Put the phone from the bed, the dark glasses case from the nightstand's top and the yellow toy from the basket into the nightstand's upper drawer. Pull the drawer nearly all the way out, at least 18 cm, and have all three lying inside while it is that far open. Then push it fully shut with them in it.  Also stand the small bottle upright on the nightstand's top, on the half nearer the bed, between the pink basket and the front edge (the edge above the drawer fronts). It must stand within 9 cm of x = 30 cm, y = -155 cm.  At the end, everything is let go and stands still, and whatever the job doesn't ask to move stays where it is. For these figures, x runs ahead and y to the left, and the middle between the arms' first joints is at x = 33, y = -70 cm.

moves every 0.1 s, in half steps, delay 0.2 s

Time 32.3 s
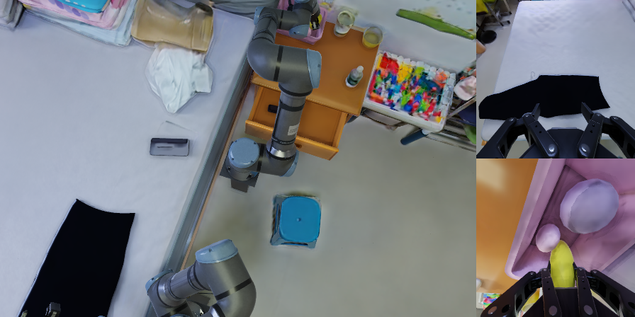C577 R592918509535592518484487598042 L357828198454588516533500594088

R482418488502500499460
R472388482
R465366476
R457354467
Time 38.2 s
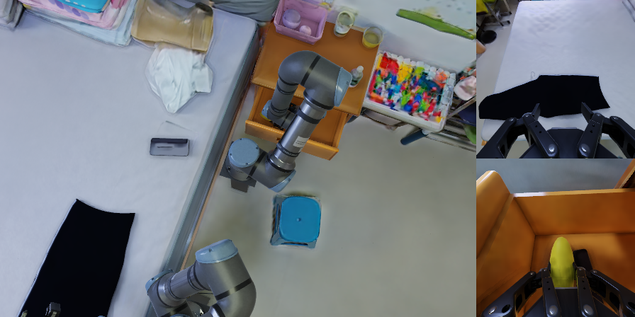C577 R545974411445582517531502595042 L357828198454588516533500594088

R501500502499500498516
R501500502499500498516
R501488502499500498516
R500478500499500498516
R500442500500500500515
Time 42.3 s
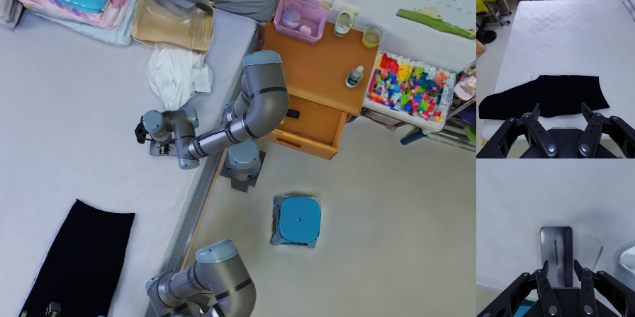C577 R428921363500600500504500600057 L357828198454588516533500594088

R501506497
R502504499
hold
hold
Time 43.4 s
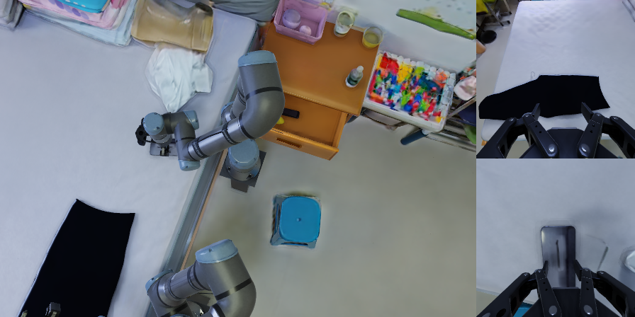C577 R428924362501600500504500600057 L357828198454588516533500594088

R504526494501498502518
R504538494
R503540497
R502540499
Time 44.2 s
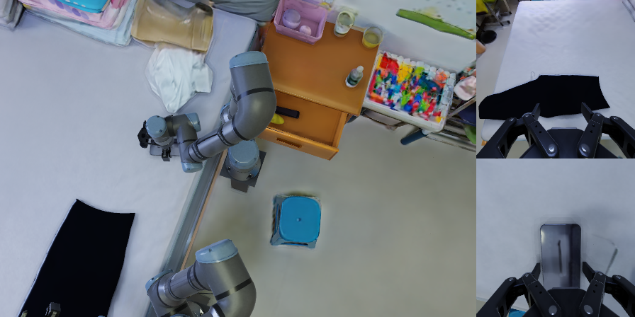C577 R429930361500600500503500600087 L357828198454588516533500594088

R500506500
hold
hold
hold
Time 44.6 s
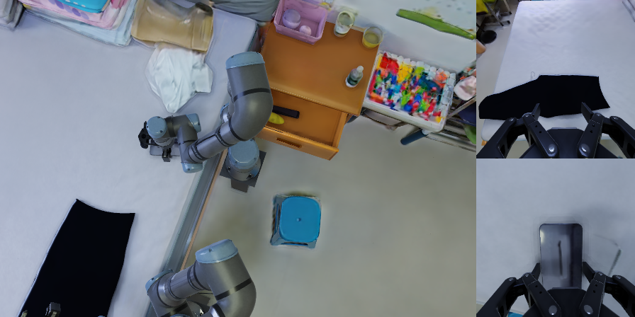C577 R429931361500600500503500600087 L357828198454588516533500594088

hold
hold
R498498501500500500460
R498498501500500500460
R498498501499500498460
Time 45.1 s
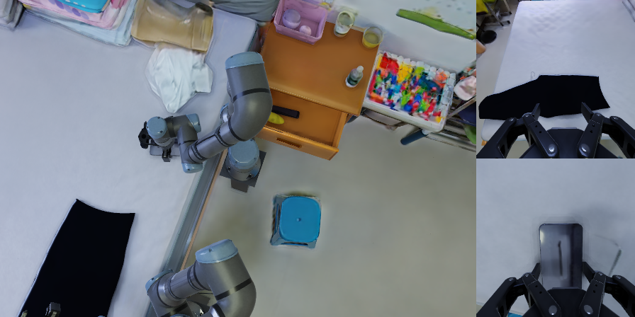C577 R429932361500600500503500600087 L357828198454588516533500594088

hold
R500486500500500500460
R500476500498500501460
R497440503498500501460
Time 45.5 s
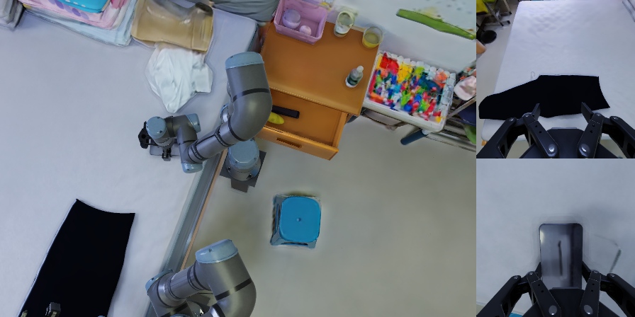C577 R429931361501600500503500600078 L357828198454588516533500594088

R494410507
R501388532
R508376558500502500490
R526396604501504502490
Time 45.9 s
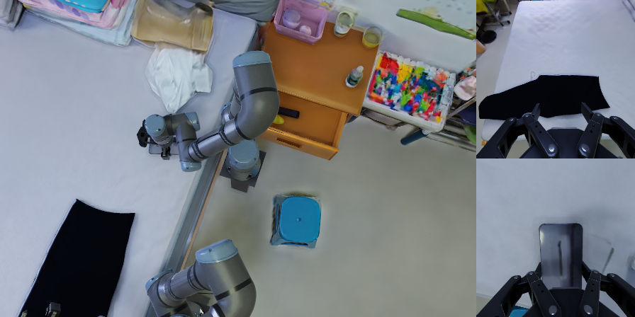C577 R429926362501600500503500600078 L357828198454588516533500594088

R539420642
R562450674499506503490
R576472692499506503490
R596488698499508503490
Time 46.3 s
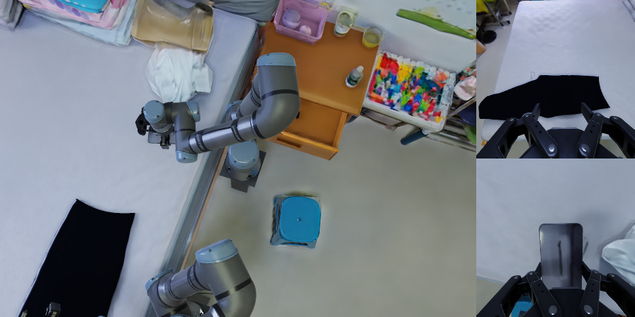C577 R431913372501600500504500600078 L357828198454588516533500594088

R611496696499508503490
R631502687501508502490
R643502680502506504490
R659504668502506504490
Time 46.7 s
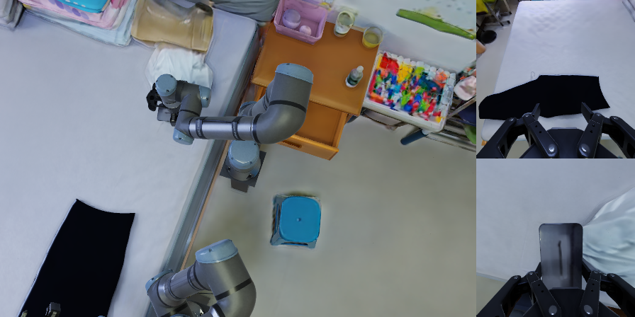C577 R441911396500600499507501600078 L357828198454588516533500594088

R672504656503506503490
R684504640503506501490
R694504627503506501490
R705504608503506501490
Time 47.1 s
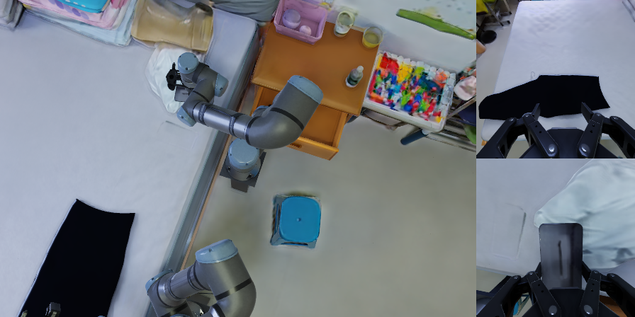C577 R459911416499600500510500600078 L357828198454588516533500594088

R713504596503506501490
R720504578503506501490
R724506563503506501490
R726506542503508501490
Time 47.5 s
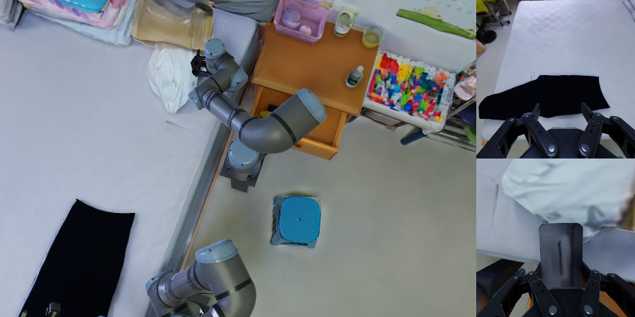C577 R483912430498600501512500599078 L357828198454588516533500594088

R731506527503508501490
R731506507503508501490
R732506491504506498490
R731506472504506498490
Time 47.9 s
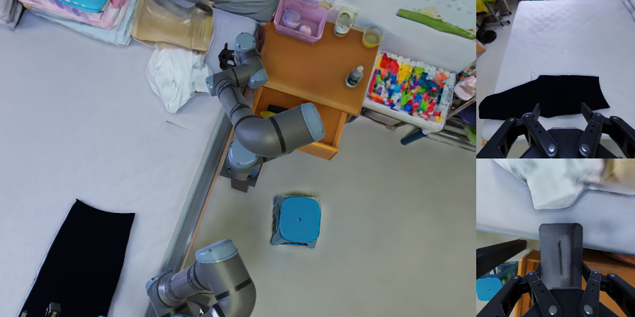C577 R510912437498600501515499599078 L357828198454588516533500594088

R729506458504506498490
R725506440504506498490
R720506425504506498490
R713506408504506498490
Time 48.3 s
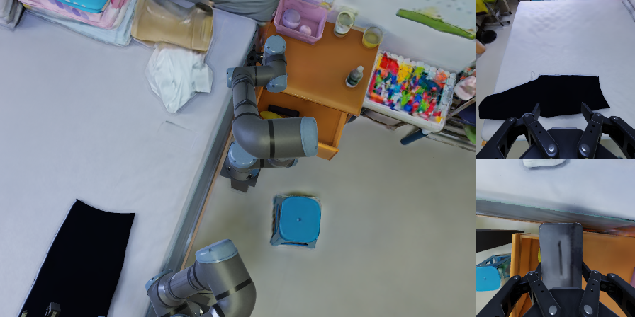C577 R538913435498600503518498598078 L357828198454588516533500594088

R705506394504506498490
R696506379503506497490
R688508367501506497490
R676522354501506497490
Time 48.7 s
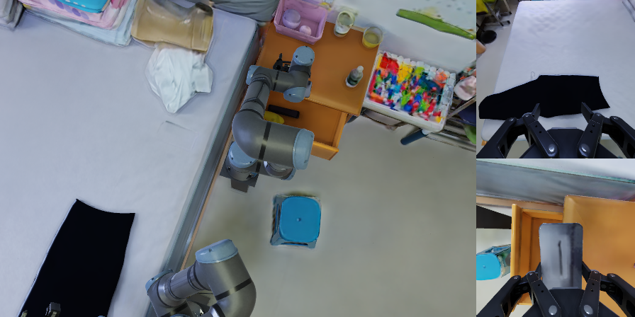C577 R564914425499600504520496598078 L357828198454588516533500594088

R667536348501506497490
R638566362
R611590379
R572600411
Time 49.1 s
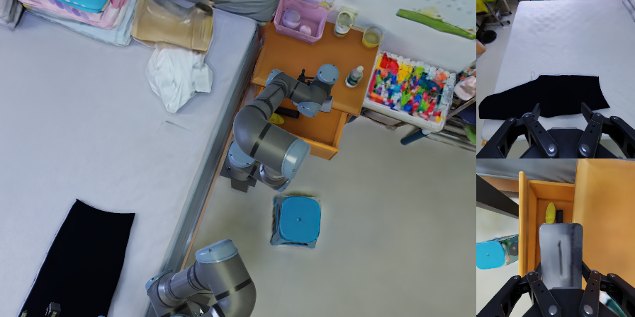C577 R586916408500600504523496597078 L357828198454588516533500594088

R543602439
R521584462
R508566479
R501544488
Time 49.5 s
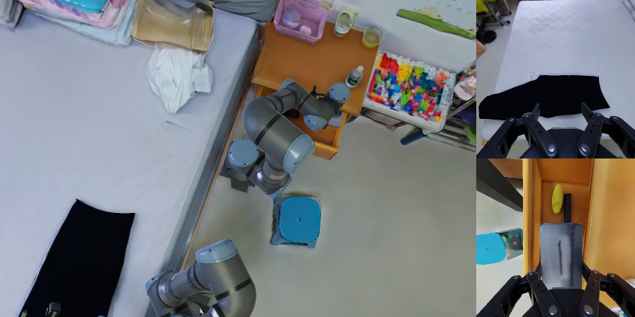C577 R597927396501600505524495597078 L357828198454588516533500594088

R499526494
R498514496
R499508498
R499504498
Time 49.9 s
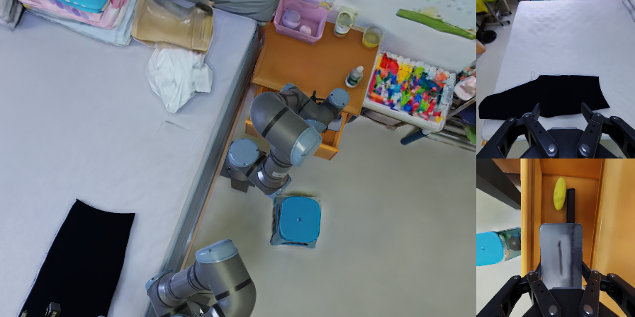C577 R597933395501600505524495597078 L357828198454588516533500594088

hold
hold
hold
hold
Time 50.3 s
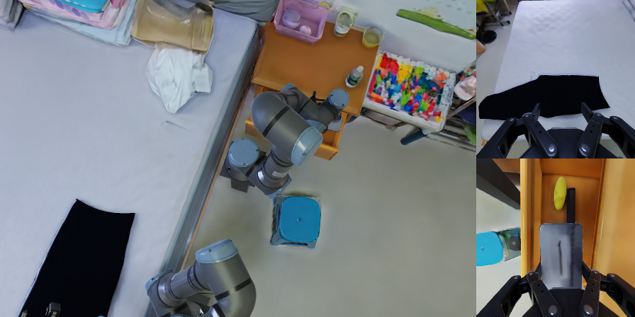C577 R597934394501600505524495597078 L357828198454588516533500594088

hold
R500512500
R500526500
R501558502
R501586502
R502610504
R500628504
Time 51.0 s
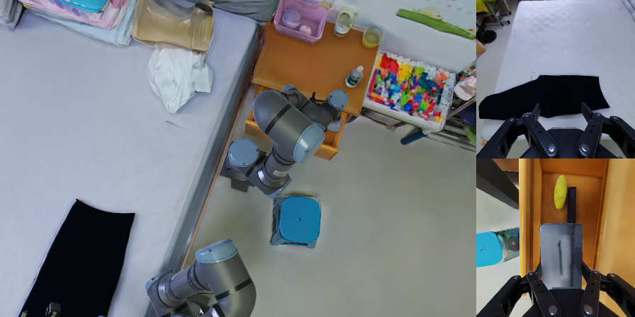C577 R597937394501600505524495597078 L357828198454588516533500594088

R500636504
R500642504
R500642504
R500640504
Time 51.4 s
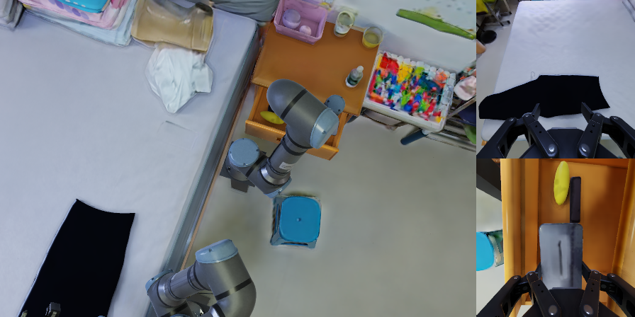C577 R598951395501600505524495597078 L357828198454588516533500594088

R500630504
R502620504
R502602504
R502586504
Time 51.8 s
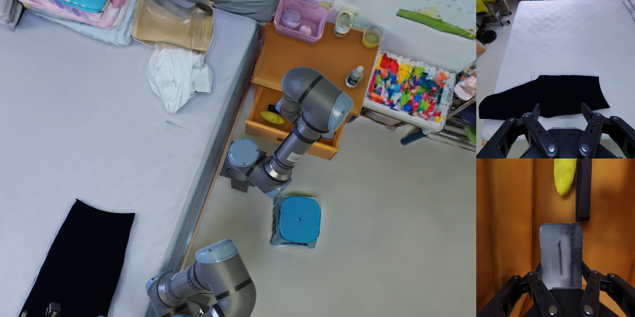C577 R597968395501600505524495597078 L357828198454588516533500594088

R502564504
R502548504
R502530504
R502518504
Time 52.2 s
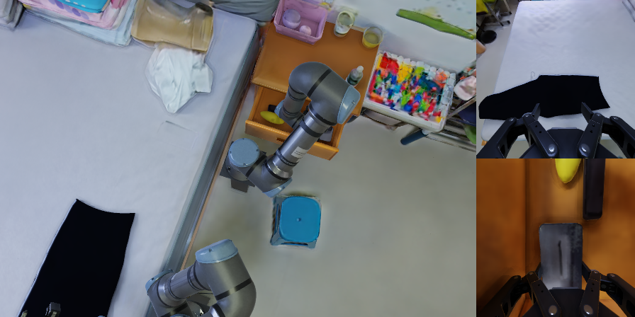C577 R597979395501600505524495597078 L357828198454588516533500594088

R502510504
R502504504
hold
hold
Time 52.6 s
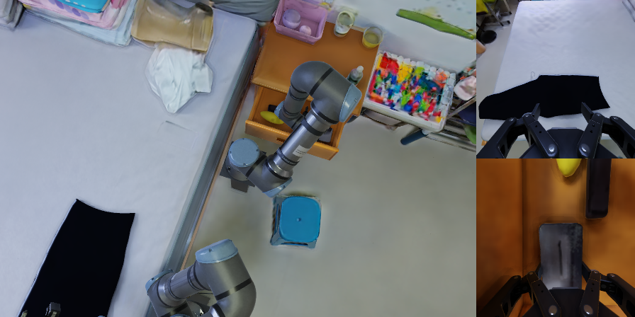C577 R598982395501600505524495597078 L357828198454588516533500594088

hold
hold
hold
hold
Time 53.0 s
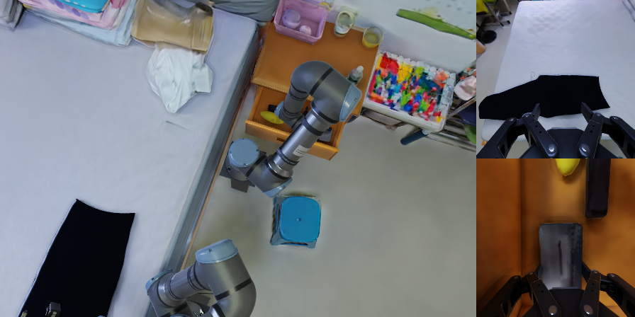C577 R598982396501600505524495597078 L357828198454588516533500594088

R499494498501500497514
R499488498501500497510
R499474498501500497510
R499462498499500498510
R500458500500500500509
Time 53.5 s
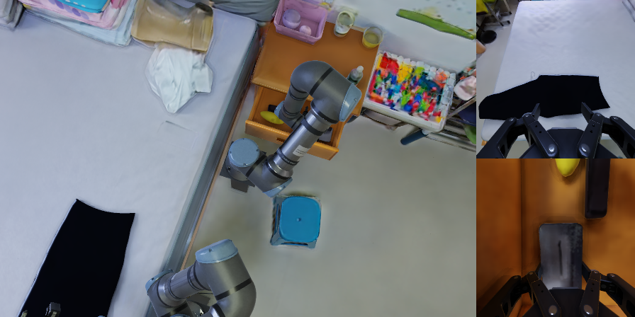C577 R598981396501600505524495597078 L357828198454588516533500594088

R497460499
R497470499
R497480499
R497490499
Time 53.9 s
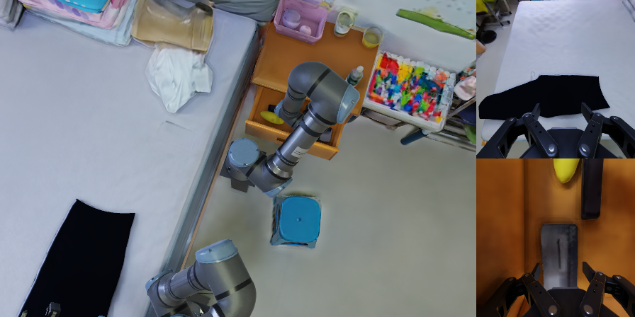C577 R598976396502600505524495597087 L357828198454588516533500594088

R499494498
hold
hold
hold
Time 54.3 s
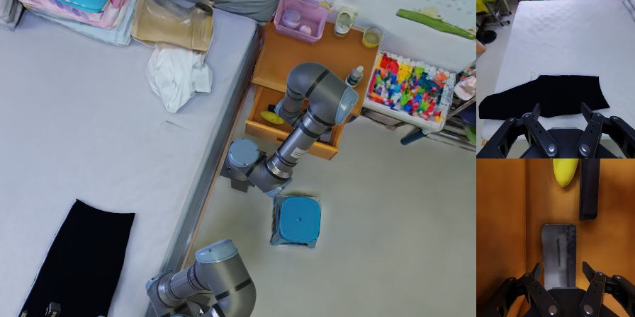C577 R598975396501600505524495597087 L357828198454588516533500594088

hold
hold
R499492498500500500460
R499484498500500500460
R499458498500500500460
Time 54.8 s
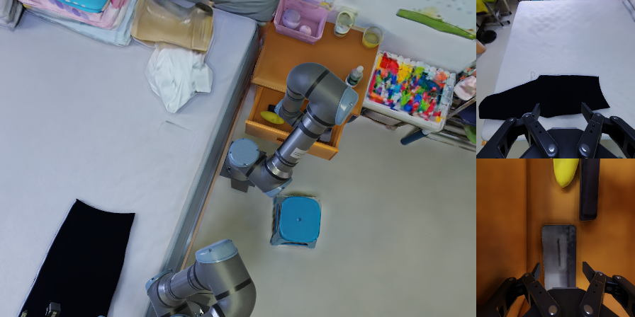C577 R598975396501600505524495597087 L357828198454588516533500594088

R499434498
R499396498500500500460
R499366498500500500460
R498340496500500500460
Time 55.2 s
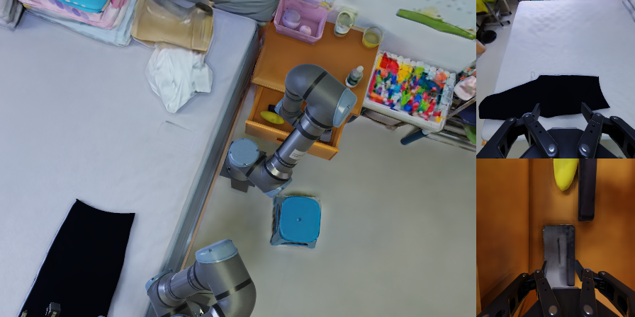C577 R597970395501600505524495597054 L357828198454588516533500594088

R496322495500500500460
R495320489500504500463
R494322485501506502476
R487358466506518508490
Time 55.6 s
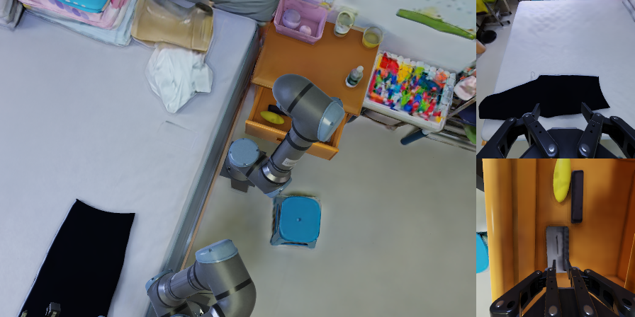C577 R597953395501600505524495597017 L357828198454588516533500594088

R479392448510530513493
R465442421516548521500
R454482400522562530500
R436512384527578536500
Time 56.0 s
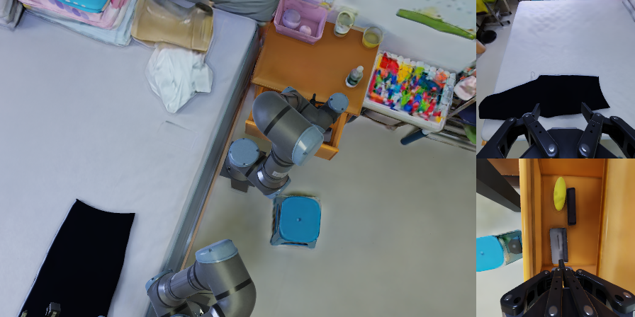C577 R596935391499600507530494595000 L357828198454588516533500594088

R424528376531590541500
R413528383536596543500
R405524389539600544500
R403516403542600545500
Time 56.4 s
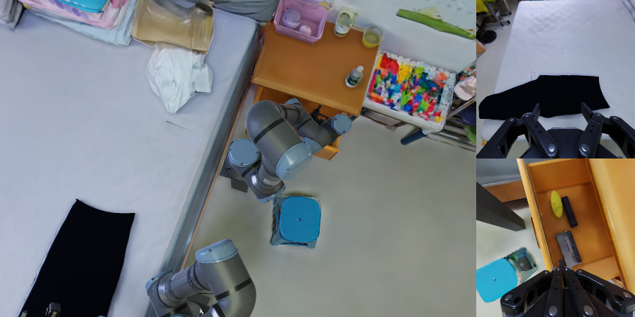C577 R589934378489598519558491581000 L357828198454588516533500594088

R402510417541598543500
R413522438539588538500
R424534457533578531500
R439564477525558522500
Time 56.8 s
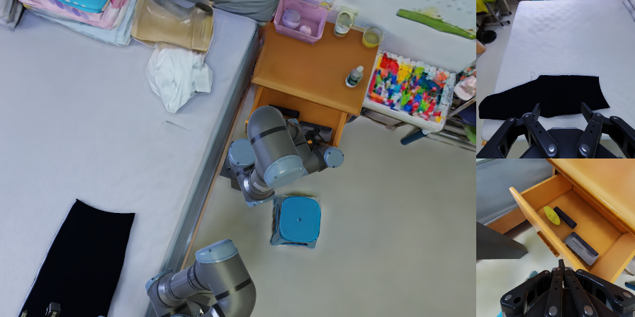C577 R578937366484590541587493549000 L357828198454588516533500594088

R450588491517542514500
R461608502510528509500
R467620510504520505500
R475614513502514504500
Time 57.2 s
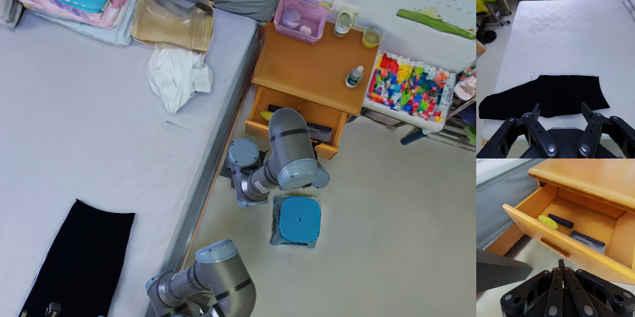C577 R570944362488583555597499524000 L357828198454588516533500594088

R479604518501510502500
R490576526500506500500
R498552536
R506532543
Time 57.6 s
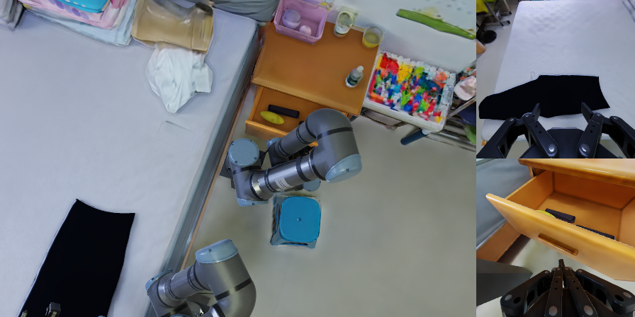C577 R567959364491582557599500517000 L357828198454588516533500594088

R511518545
R515510554500506500500
R518506560500510500500
R523504571500516500500
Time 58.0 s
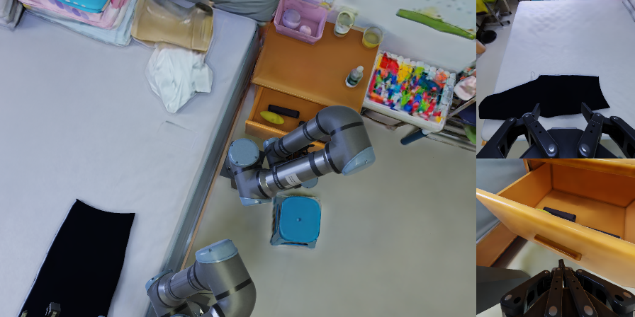C577 R568962369491582557599499516000 L357828198454588516533500594088

R526502578500520500500
R526502585500524500500
R528502588500526500500
R530502592500526500500
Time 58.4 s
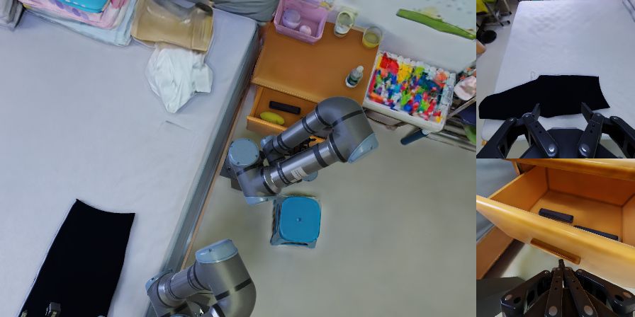C577 R570962376494582557599500510000 L357828198454588516533500594088

R528500593500528500500
R528500593500528500500
R528500593500528500500
R529500594502528499500
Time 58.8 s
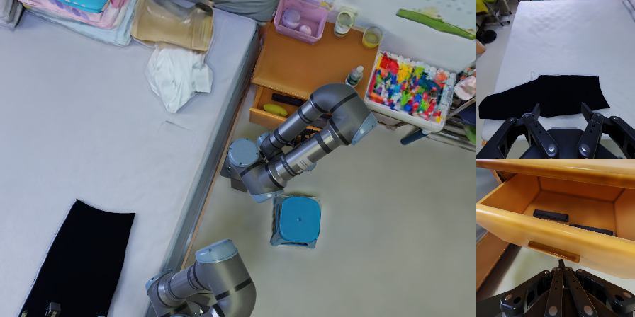C577 R573962386501582557600500499000 L357828198454588516533500594088

R529500594502528499500
R529500594502528499500
R529502594502526499500
R529502594502526499500
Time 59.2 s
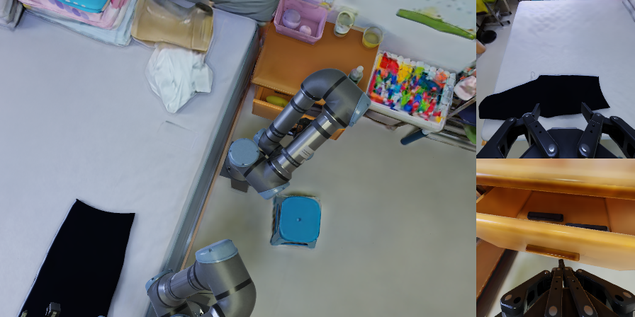C577 R577962397507582556599499488000 L357828198454588516533500594088

R529500594502526499500
R526498589502526499500
R526498583500524500500
R520498565500518500500
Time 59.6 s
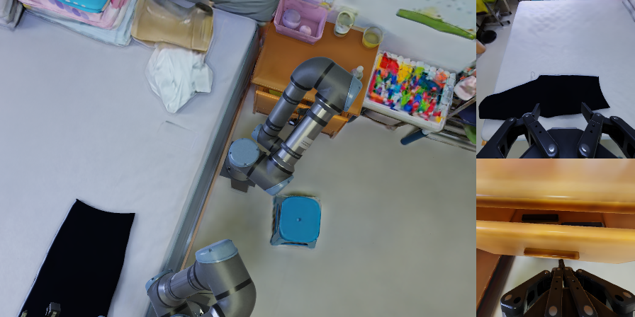C577 R580963408514582555597499477000 L357828198454588516533500594088

R515498553500514500500
R511500539500508500500
R508500529
R505500522
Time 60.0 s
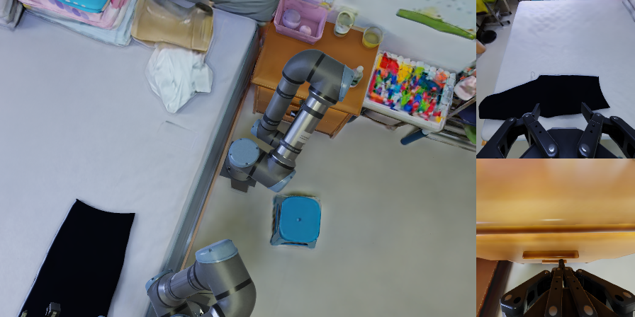C577 R582963416518582554595499469000 L357828198454588516533500594088

R505500517
R504500514
R502500510
R503500507
